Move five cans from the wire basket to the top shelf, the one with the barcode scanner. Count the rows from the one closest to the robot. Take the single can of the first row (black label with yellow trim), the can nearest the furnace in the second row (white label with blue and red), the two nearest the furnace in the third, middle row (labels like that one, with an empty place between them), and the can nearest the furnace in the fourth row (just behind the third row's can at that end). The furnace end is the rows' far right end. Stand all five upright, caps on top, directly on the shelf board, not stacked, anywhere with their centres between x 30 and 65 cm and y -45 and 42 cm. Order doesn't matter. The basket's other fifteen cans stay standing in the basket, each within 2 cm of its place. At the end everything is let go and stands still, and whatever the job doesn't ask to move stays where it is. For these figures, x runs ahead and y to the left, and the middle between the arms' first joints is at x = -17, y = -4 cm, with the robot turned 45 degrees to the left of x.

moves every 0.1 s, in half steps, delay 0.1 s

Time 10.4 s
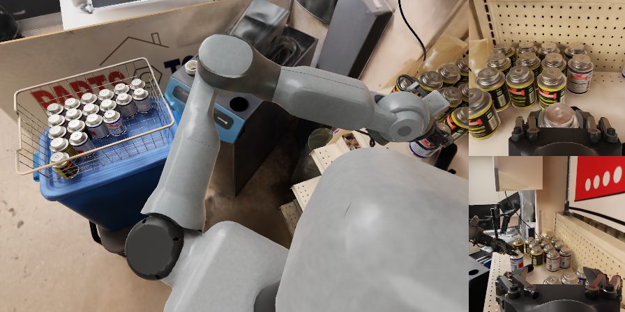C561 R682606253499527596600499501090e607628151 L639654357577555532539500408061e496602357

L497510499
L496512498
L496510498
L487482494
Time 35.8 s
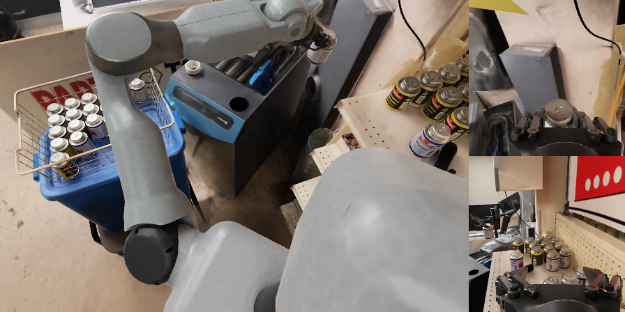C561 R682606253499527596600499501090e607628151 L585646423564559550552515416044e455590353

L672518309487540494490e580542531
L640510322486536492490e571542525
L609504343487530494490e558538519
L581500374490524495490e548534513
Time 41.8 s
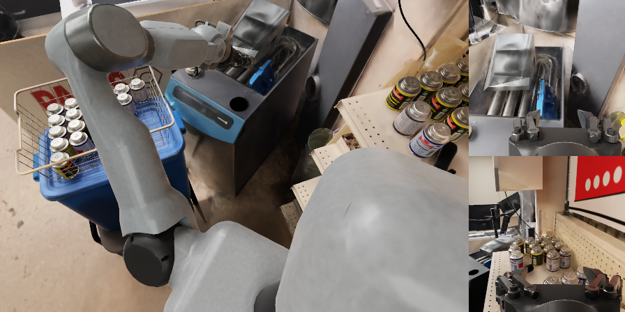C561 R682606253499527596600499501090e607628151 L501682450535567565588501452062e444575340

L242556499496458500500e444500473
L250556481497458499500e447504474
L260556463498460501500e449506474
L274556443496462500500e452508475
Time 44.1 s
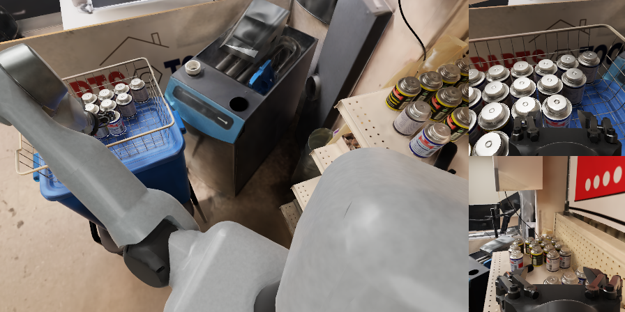C561 R682606253499527596600499501090e607628151 L381718415484572568598502522062e416585328

L489544539e463556501
L490526527e470538493
L494520525
L495520526
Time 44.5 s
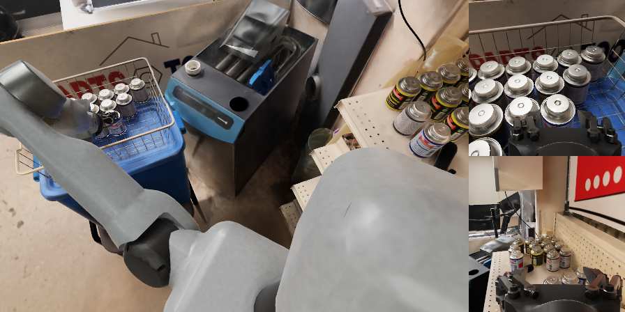C561 R682606253499527596600499501090e607628151 L379724421484571568598502521062e410594328

L494528520
L494516513
L495512510
L496512509
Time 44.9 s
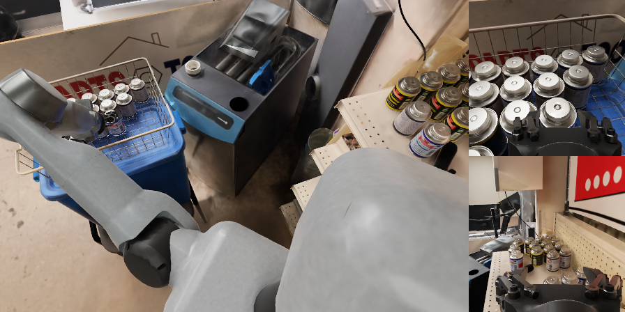C561 R682606253499527596600499501090e607628151 L379728424484571568598502521062e408599329

L495516508
L495512508
L495512508
L495512508
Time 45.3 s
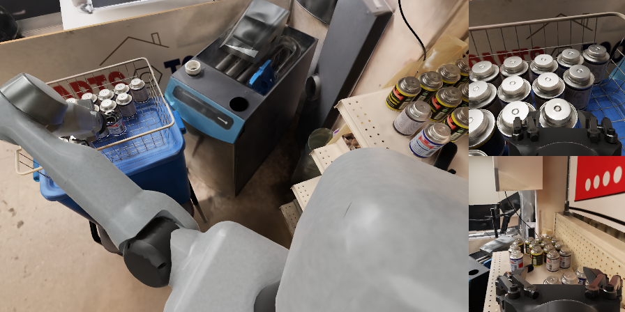C561 R682606253499527596600499501090e607628151 L378730425484571568598502521062e407602329

L495512508
L496506505500500500460
L498502501500500500460
L499502498498500501460
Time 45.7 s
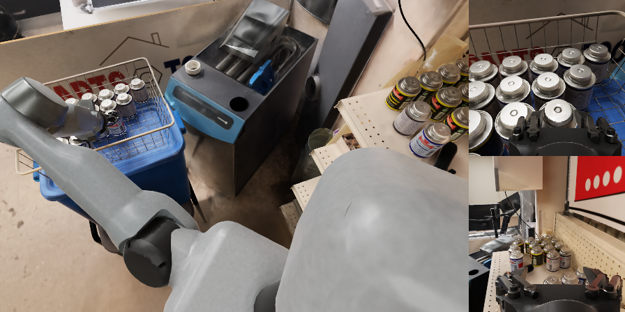C561 R682606253499527596600499501090e607628151 L378732426484571568598501521044e406603329

L499502498498500501460
L499502498497500499460
L499502498499500498460
hold
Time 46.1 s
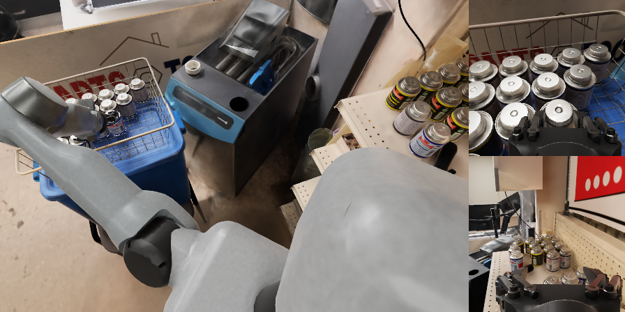C561 R682606253499527596600499501090e607628151 L378732426484572568598502521044e406603329

hold
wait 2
L500484500
L501468502
L503442510
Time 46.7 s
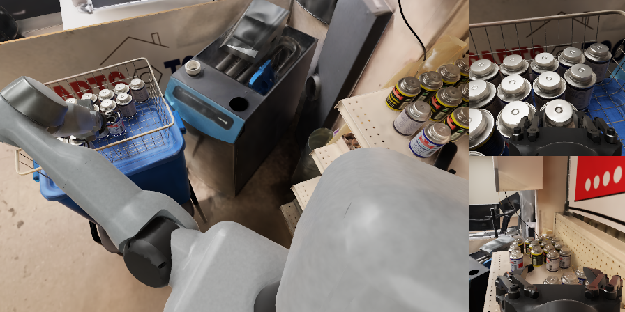C561 R682606253499527596600499501090e607628151 L378731425484573567598501522044e407601329

L505422520
L506412522
L508412516
L510410517
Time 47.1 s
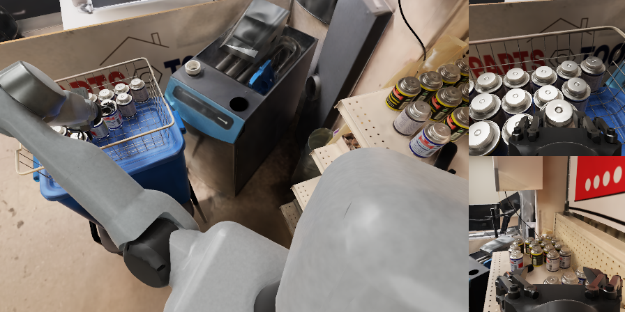C561 R682606253499527596600499501090e607628151 L379716427484573567598501522044e412591328

L513408518504502502490
L518410517509504504490e513450467
L519410516514506503490e504454460
L524414513514506501490
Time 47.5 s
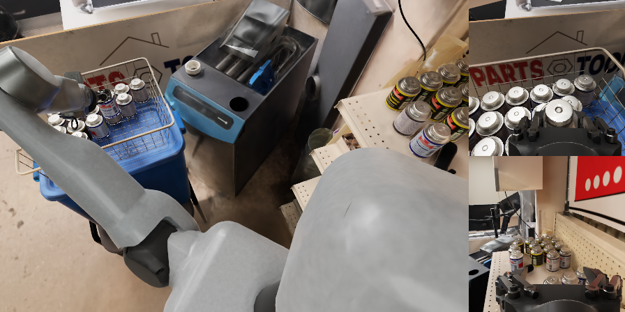C561 R682606253499527596600499501090e607628151 L382701429485570570598501520044e416580323

L527410514515506502490
L532412514515506502490
L535418512514508501490
L522446510510506501490
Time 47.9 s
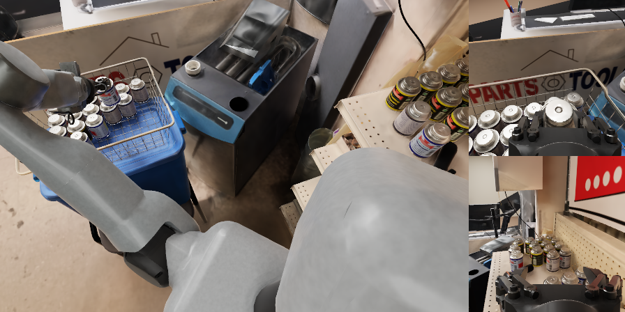C561 R682606253499527596600499501090e607628151 L388685430488563576599500516044e418573318

L507474508
L499490505
L498488508
L498488508
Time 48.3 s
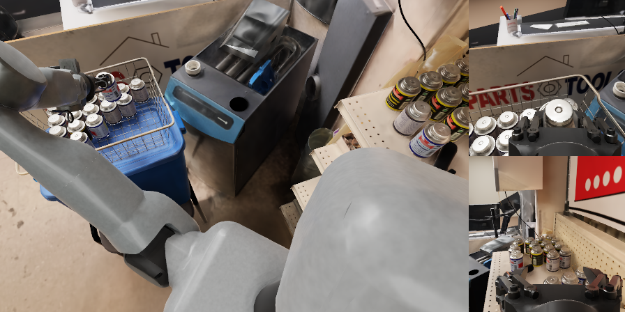C561 R682606253499527596600499501090e607628151 L389684430489562577599500515044e419571316

L499488505
L500490504
L500494504
hold
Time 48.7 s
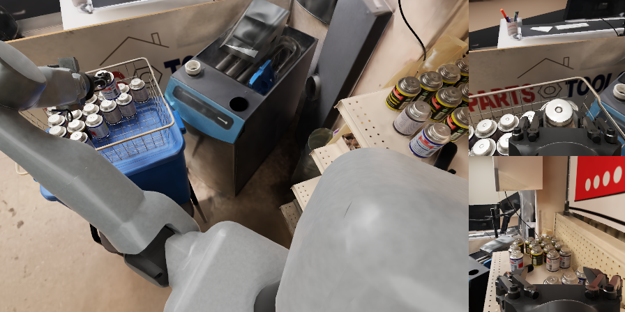C561 R682606253499527596600499501090e607628151 L389682431488562578599500515044e419571316

hold
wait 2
L507498503e503498501
L525488515502504499490e507496503
L556476531502510499490e512492504
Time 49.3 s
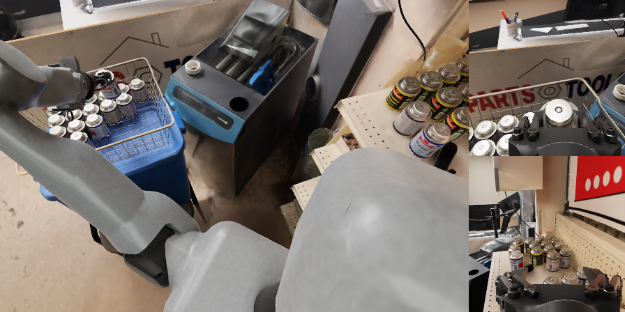C561 R682606253499527596600499501090e607628151 L390681433489561578599500514044e420571316

L588462545503516501490e520486506
L617450555504522502490e528484511
L648444560505528501490e534480514
L679442560504534500490e540480516
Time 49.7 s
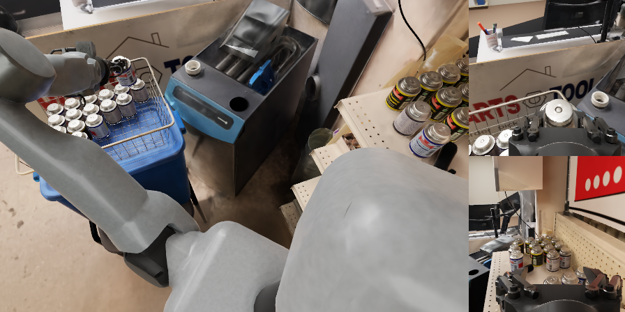C561 R682606253499527596600499501090e607628151 L412672443500558581600501499044e425568318

L707442552503538501490e545480520
L731438545504540502490e550480521
L754442529502544503490e556482522
L774450505502548503490e559484525
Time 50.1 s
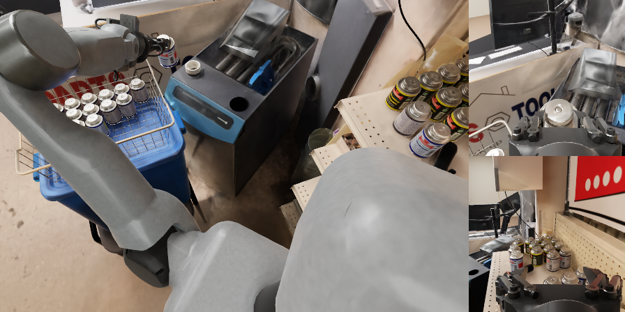C561 R682606253499527596600499501090e607628151 L457660453521557579596503472044e434564322

L788456482502550503490e562486526
L797466454499552503490e565490526
L796474426498554504490e568492527
L792482399496554505490e568496527
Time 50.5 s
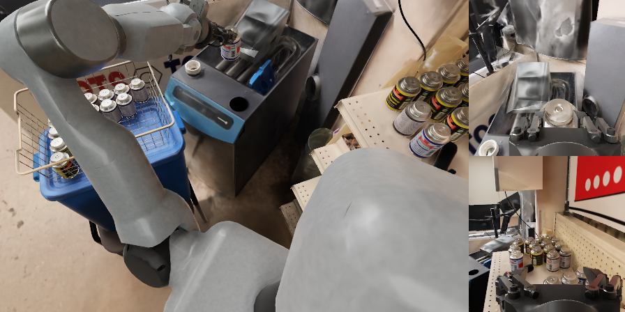C561 R682606253499527596600499501090e607628151 L515651445547557568580506440044e447562327

L782488371496554505490e568500527
L766494349497554502490e567502525
L743498330496552500490e566506523
L715502319494550501490e563510523
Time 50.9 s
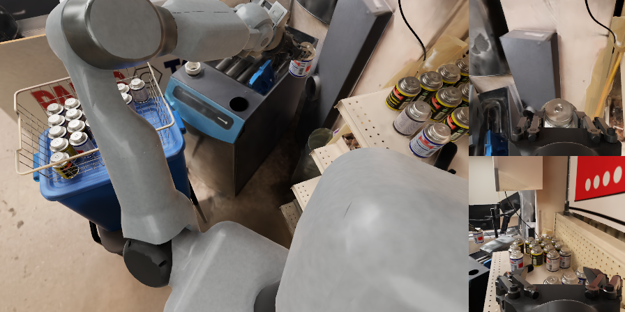C561 R682606253499527596600499501090e607628151 L569650417566560545552507415044e461562332

L690500312494546501490e559512520
L664498315494544501490e555512518
L636496322494540501490e550514517
L608494339495534499490e543514514
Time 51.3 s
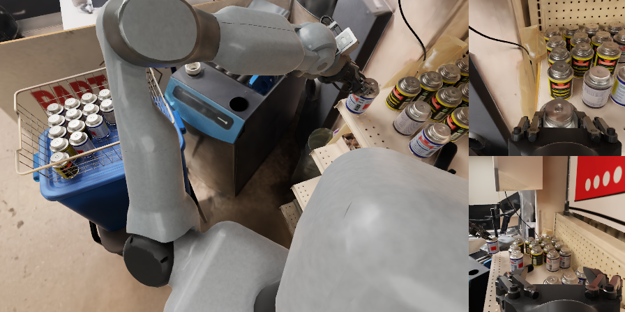C561 R682606253499527596600499501090e607628151 L603649380576562520523504403044e472564336

L586490359495528499490e535512512
L561494384495524499490e528510508
L542494414497518499490e520508506
L522496452499510498490e510506505
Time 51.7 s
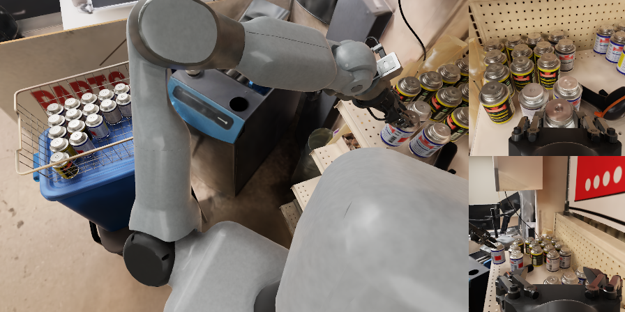C561 R682606253499527596600499501090e607628151 L617648357579561506506501400044e478566338

L508500479e504502502
L500502496
hold
hold
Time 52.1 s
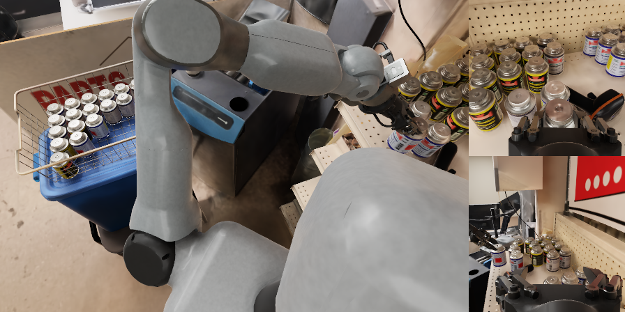C561 R682606253499527596600499501090e607628151 L618648354579561504504501400044e479567338

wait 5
L501514495
L504528488
L502538487
L501534490e500528528
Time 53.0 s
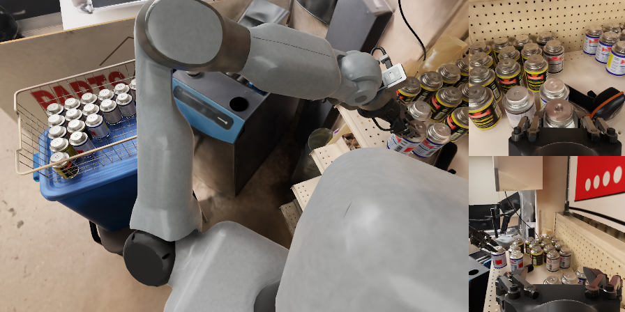C561 R682606253499527596600499501090e607628151 L619652352579561504505500400044e480568340

L501526497e494530529
L501520495
L501510495498500501519
L501502497500500500519
